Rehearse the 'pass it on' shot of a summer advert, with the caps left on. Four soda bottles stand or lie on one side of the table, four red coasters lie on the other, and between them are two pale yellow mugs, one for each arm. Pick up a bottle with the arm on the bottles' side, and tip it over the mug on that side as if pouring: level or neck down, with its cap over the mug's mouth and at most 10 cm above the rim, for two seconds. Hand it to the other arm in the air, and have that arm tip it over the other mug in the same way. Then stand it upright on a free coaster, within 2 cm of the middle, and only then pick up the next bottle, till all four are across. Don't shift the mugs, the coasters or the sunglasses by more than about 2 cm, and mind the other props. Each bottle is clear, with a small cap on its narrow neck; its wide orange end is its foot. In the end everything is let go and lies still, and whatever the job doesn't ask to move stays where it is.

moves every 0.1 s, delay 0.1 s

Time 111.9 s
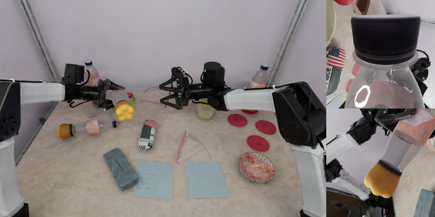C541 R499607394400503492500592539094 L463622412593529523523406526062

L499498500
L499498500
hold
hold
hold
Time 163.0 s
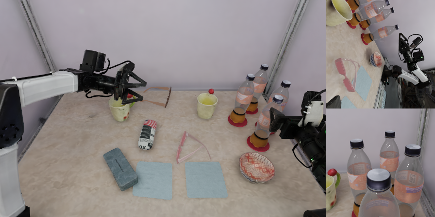C541 R601603370501502600600500499094 L486604394597523496520410460094

R502500493493502499500
R502509497492502498500
R502510499493502498500
R501507499494502499500
R501505499495502499500
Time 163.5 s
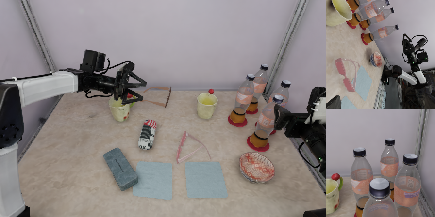C541 R600599367501502600600500499094 L486604394597523496520410460094

R501505499495502499500
R502504499495502499500
R502504500496501499500
R501504500
R500504500
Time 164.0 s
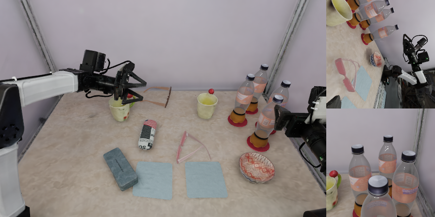C541 R601599367503506600600500497094 L486604394597523496520410460094

R500503500
hold
hold
hold
hold
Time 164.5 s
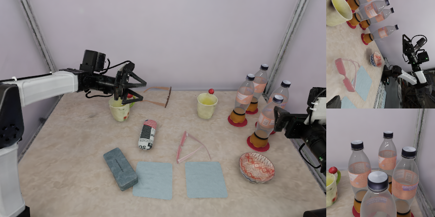C541 R601600367503508600600499497094 L486604394597523496520410460094

hold
hold
hold
hold
hold
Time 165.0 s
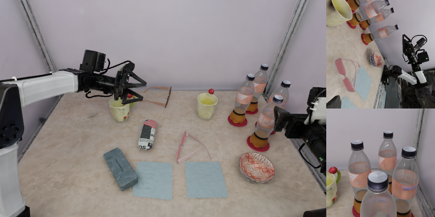C541 R601600367503508600600499497094 L486604394597523496520410460094

hold
hold
hold
hold
hold
